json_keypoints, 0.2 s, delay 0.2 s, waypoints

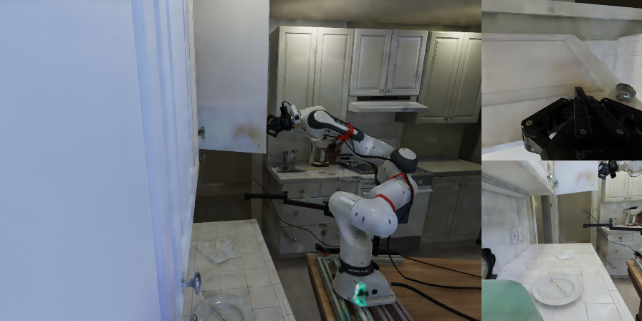R 357 -444 593, 97 9 -25, -25 -1 -97, 0. Camera 411 880 770, 3 -97 -25, -100 -3 0
{"arm": {"points": [241.7, -455.0, 622.0, 359.9, -443.8, 602.4, 355.0, -444.1, 582.9]}}

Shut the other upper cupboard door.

{"arm": {"points": [259.8, -387.3, 622.2, 377.9, -379.9, 599.6, 372.5, -380.1, 580.3]}}
